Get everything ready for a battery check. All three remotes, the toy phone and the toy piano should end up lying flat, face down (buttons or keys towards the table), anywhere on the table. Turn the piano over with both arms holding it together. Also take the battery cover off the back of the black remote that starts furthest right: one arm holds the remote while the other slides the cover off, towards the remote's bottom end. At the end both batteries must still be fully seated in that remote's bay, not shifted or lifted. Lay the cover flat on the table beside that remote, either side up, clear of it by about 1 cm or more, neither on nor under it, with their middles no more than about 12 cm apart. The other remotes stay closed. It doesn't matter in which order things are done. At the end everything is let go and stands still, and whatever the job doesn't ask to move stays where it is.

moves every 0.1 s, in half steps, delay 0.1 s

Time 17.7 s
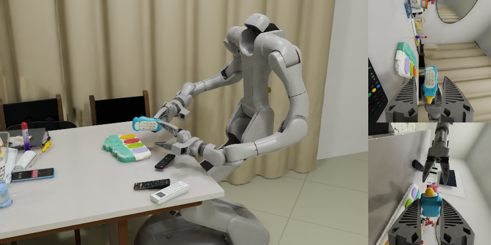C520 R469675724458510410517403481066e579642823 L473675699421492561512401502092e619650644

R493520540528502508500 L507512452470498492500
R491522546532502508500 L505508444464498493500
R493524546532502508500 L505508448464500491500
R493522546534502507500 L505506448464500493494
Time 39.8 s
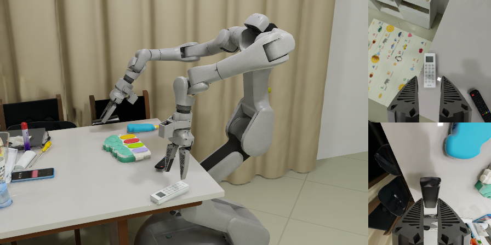C520 R395691787444581482530500404045e518618825 L495685613487599489435500576080e573554604

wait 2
R500504500 L498508498
R500510500 L498516498
R502522500 L498534496
R504534500 L498546496e472504510
R504536498 L500550496e468504512
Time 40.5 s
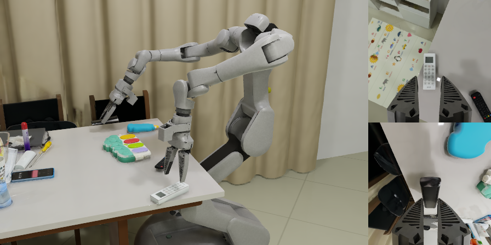C520 R395693787443580483530500405045e518618824 L495689612487599490434499575080e572555604

R504532498 L492536496
R504524498 L494528496
R504522500 L500526498
R502520500 L500524498
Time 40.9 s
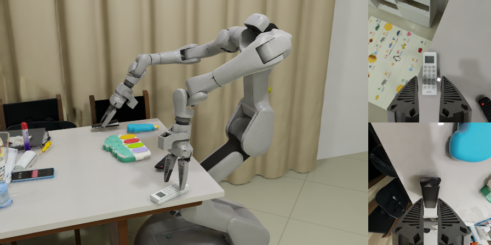C520 R395697787443580483530500405045e519620824 L494696612487599490434499575080e567556606

R504518500 L500522498
R502512500 L500516498e486496508
R502512500 L500512500e486494508
R504512500 L494506502
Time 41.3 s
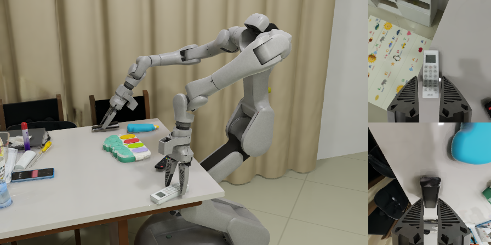C520 R395700787443581483530500405045e519621823 L494700611487599489434500576080e565558606

R502510498 L496508502
R504510500 L500512500
R504510500 L500510500500500500494
R502508500 L500510500500500500494
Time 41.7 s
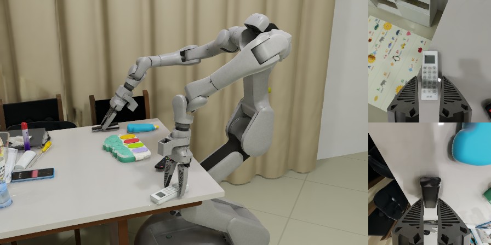C520 R395701787443581483530500405045e519621823 L493701611487599489434499575079e564558607

R502508500500500500525 L500506500498502500488
R502506500500500500525 L500504500498502500488
R504504500500500498517 L500502502500502500488
R504504500 L502502500500500500488
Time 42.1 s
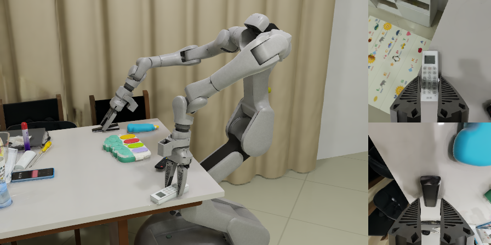C520 R395701787443580483530500404067e519621823 L493702611486598489434499575061e563558607

R504504500 L502502500500500500488
L502502500500500500488e494494504
L502502500500500500494e494494504
L502500500498500500494
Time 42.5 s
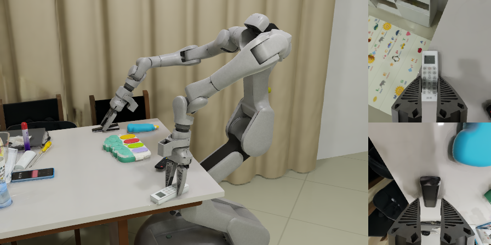C520 R395702787444581483530500405068e519621823 L493702611486598489434499575054e563558607

L502500500500500498494
L502502502500502498504
hold
hold
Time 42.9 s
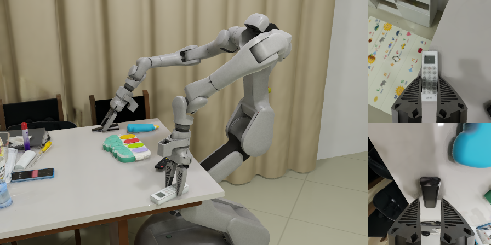C520 R395702787444581483530500404068e519621823 L493702611486598489435499576054e562557608

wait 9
R502490500 L502490502
R506480502 L502480502
R512450504 L496458512504500502500
R520432510 L490442522508500504500
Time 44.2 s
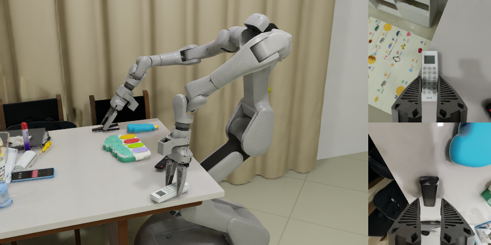C520 R396699787444581482530499405068e519620824 L493700612486598489435499576054e564556607

R532444486492498496500 L481454540516504508500
R541466461482496492500 L471472554524506512500
R539478455478496492500 L473484556524506512500
R539486451478496490500 L473488554524504512500
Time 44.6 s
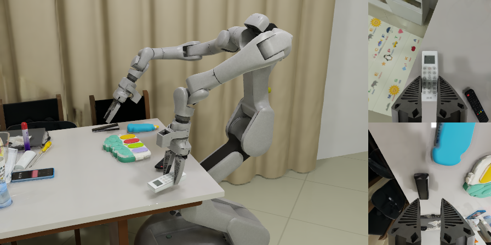C520 R402689781447581474531490405068e521617828 L490693620481598502438486577054e568554606

R539488445476496488500e508510500 L471492560526506512500
R533488449478496490500e508512498 L477494550522506510500e516528488
R537496447476496490500 L477494550522506510500e514532486
R539494441474496488500 L483502556526504510500
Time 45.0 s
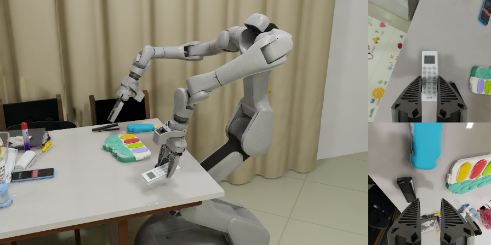C520 R410686771453579460533473410068e522617829 L483690631473594519443469576054e570557604

R531494452478498490500 L485502550522504510500
R529490450476500490510 L477496552522506512500
R533488443472500488510 L471492560526506514500
R527490456478498490506 L479496550520504510500
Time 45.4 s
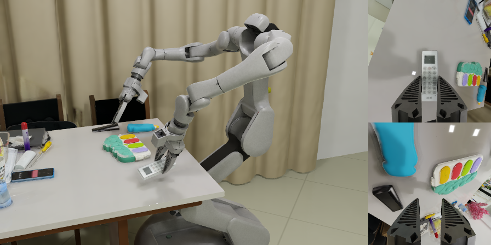C520 R417685760460574445532455416074e524619829 L479690643466587536449451571054e570562603

R523488460478500490500 L479494552520504510500
R525484452474500488500 L469488562524504514500e492536498
R521488460476500490500 L475490552522504510500e494536498
R519488462476502490500 L485498552522502508500
